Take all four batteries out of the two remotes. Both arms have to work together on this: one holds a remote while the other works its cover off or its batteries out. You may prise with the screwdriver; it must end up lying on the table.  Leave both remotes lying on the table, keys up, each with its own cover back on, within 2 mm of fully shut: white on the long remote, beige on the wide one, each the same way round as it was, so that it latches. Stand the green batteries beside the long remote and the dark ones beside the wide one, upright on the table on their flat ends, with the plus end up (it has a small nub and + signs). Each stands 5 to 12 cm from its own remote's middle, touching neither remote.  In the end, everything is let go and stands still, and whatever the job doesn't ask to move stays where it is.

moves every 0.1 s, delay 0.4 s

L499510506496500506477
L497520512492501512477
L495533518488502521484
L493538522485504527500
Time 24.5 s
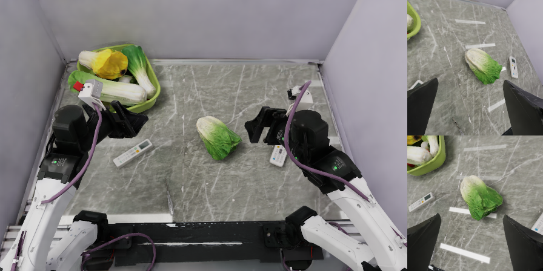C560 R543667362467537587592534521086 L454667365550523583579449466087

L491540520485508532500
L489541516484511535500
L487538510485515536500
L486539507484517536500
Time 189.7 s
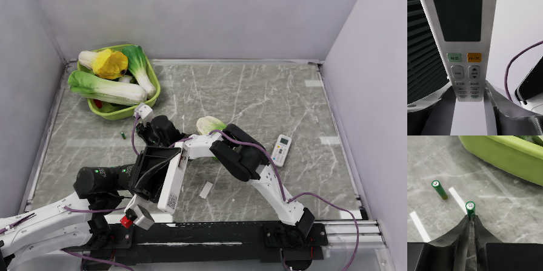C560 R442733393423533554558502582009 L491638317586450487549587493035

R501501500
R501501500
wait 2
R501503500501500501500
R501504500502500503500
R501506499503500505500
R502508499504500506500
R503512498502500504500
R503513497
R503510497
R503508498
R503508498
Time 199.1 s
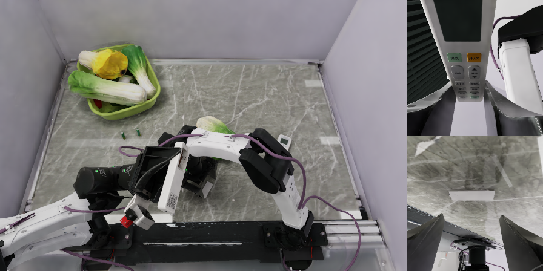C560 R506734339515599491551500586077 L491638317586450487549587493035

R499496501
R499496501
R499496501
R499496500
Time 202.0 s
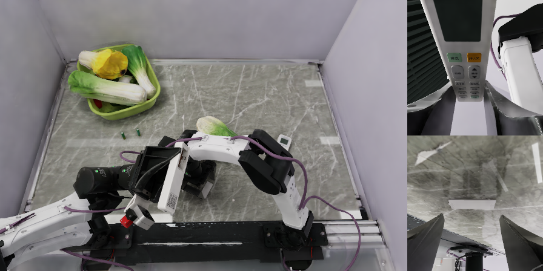C560 R505737339513599494548499588077 L491638317586450487549587493035

hold
R500501500
R500502500
R499504500
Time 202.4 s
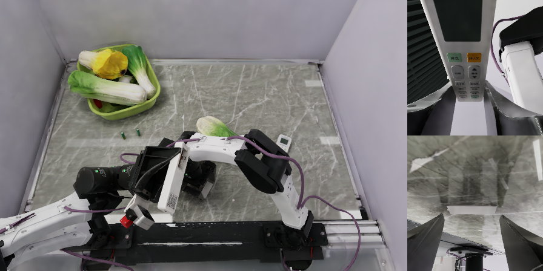C560 R505739339515599493548499588077 L491638317586450487549587493035

R499505500
R500506500
R500506499
R500504499
R500503499
R500502499
hold
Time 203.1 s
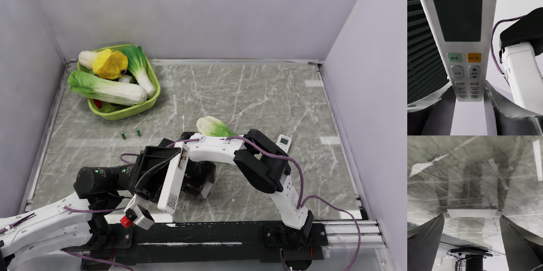C560 R505740339515599493548499588077 L491638317586450487549587493035

hold
hold
R500501499500500500495
R500501499500500500495
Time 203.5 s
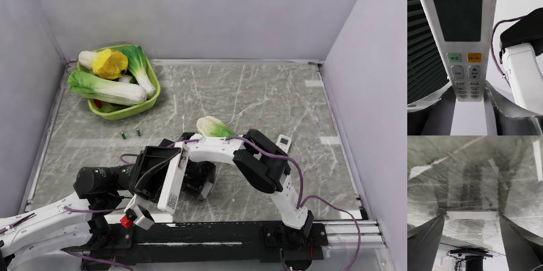C560 R505741339514599493548499588077 L491638317586450487549587493035

R500501499500500500492
R500501500500500500492
R500501500500500500492
R500501500500500500492
R500501500500500500492
R500501500500500500492
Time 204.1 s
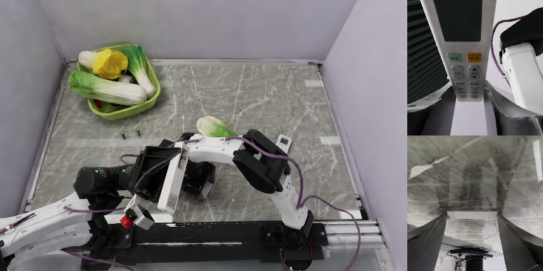C560 R505741338515599493548499588069 L491638317586450487549587493035

R500501500500500500492
R500501500500500500492
R500501500500500500495
R499501500500500500495
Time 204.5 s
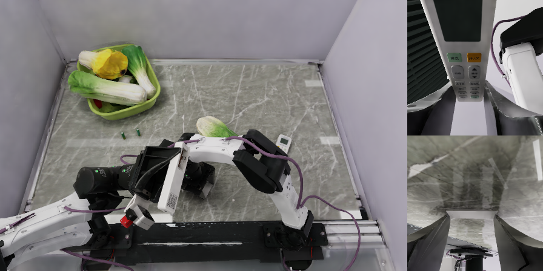C560 R506741338515599493548499588060 L491638317586450487549587493035

R500500500500500500506
R500500500
hold
hold
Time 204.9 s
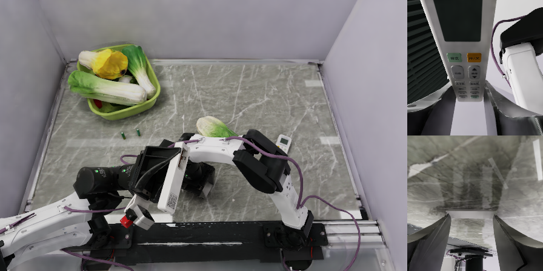C560 R506741338515599493548499588059 L491638317586450487549587493035

R499485501
R499470501
R494449509501502505500
R489429517502503511500
R486413529505505519500
R488402536507506525500
R495397541508507528500
R500398539509507528500
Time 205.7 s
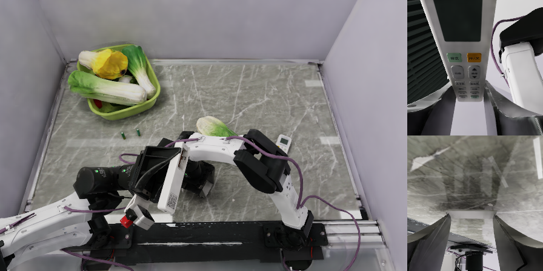C560 R504736339515599493548499588059 L491638317586450487549587493035

R506401532510504527500
R509402526511503527500
R509399513512499527500
R507395503514496528500
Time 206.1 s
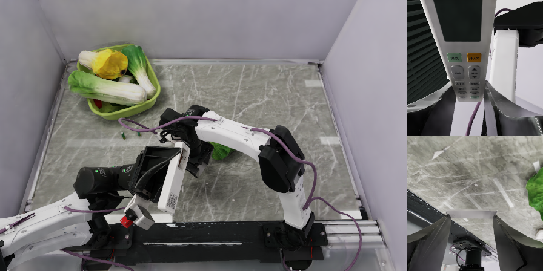C560 R500711352491600501554504584059 L491638317586450487549587493035

R503394485515490528500
R501396472515487527500
R503400462515484526500
R504402455515483526500
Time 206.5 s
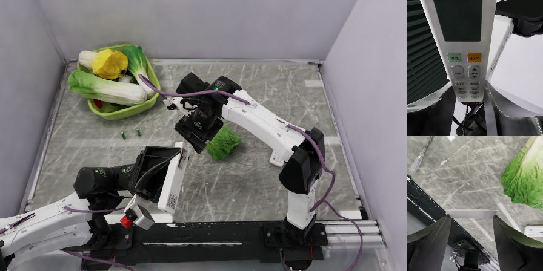C560 R501691359472595510556508583059 L491638317586450487549587493035

R509407449515482526500
R515408447516482526500
R514419442515483524500
R510428437514484522500
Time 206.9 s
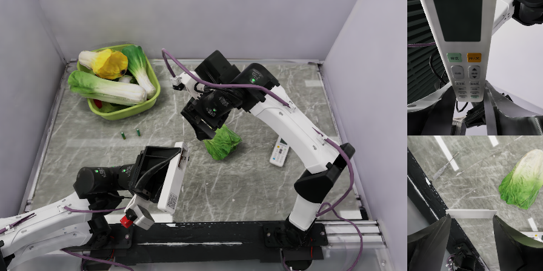C560 R500661353446582519544508590059 L491638317586450487549587493035

R498453440510488517500
R488473447507494512500
R482488469504500509500
R477496488503505508500
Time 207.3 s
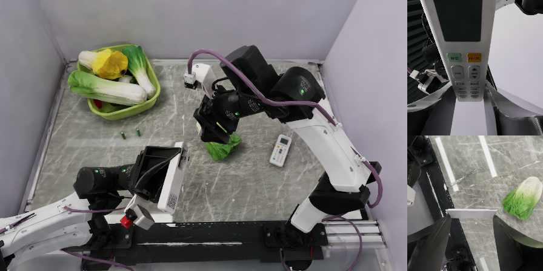C560 R501642340430569519530504595059 L491638317586450487549587493035

R483491504503507509500
R490484508504507510500
R496477506504505511500
R498477505504504510500
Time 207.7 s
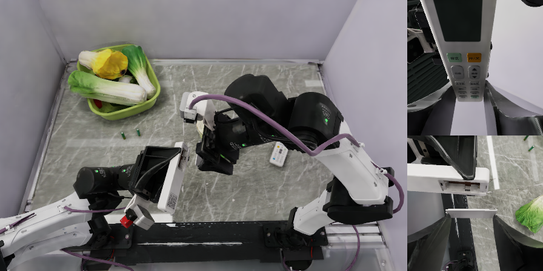C560 R498639321424565510514502599059 L491638317586450487549587493035

R500479503503503509500
R501479502503502509500
R501480502503502509500
R502483501502501507500
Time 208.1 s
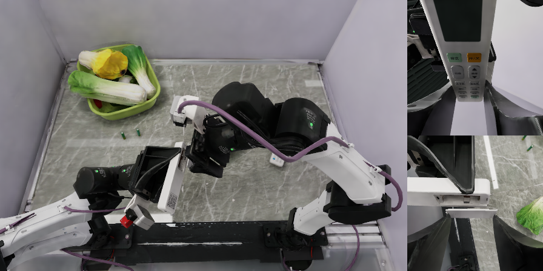C560 R494641322425564514519501598059 L491638317586450487549587493035

R503487500501501505500
R502493500
R500498500
hold
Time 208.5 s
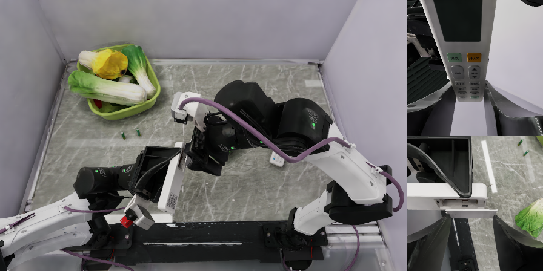C560 R494638322422561516520500598059 L491638317586450487549587493035

hold
hold
hold
hold
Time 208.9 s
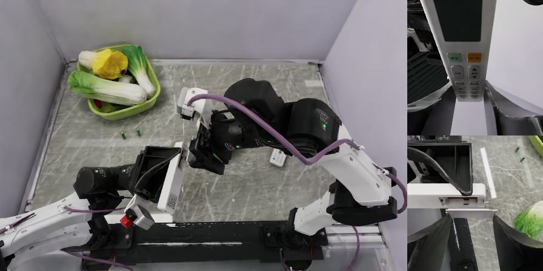C560 R494635322420557517521500598059 L491638317586450487549587493035

hold
R500502501
R500502501
R500502501
R500503501
R500503500
R500503500
R500503500
R500502500
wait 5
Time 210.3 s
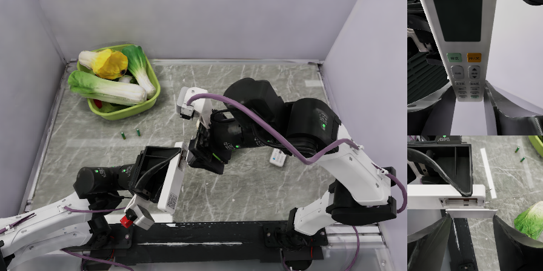C560 R494635322420557517521500598059 L491638317586450487549587493035

hold
R498499500
R495499500501500500500
R493499500
R492500500
R491500498502500499500
R491499497
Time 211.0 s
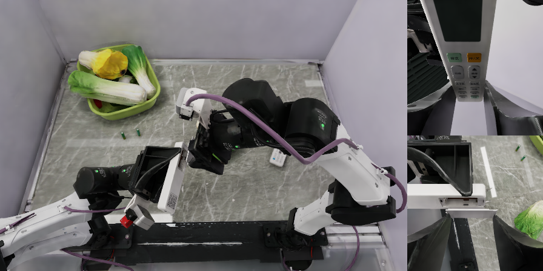C560 R494636322420558517521500598059 L491638317586450487549587493035

R494498497
R497499499
hold
hold
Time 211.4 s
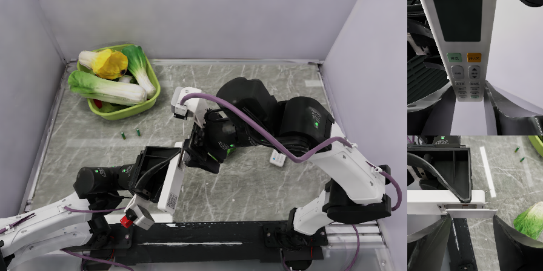C560 R492636323421558517521500598059 L491638317586450487549587493035

hold
hold
hold
hold
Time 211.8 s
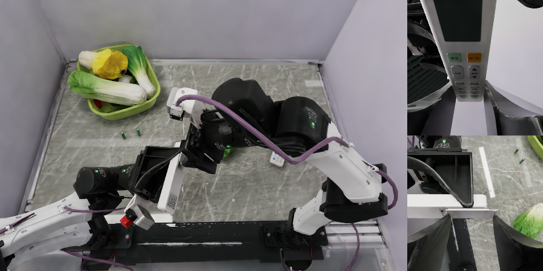C560 R491635323421558518521499598059 L491638317586450487549587493035

hold
hold
hold
R500501499
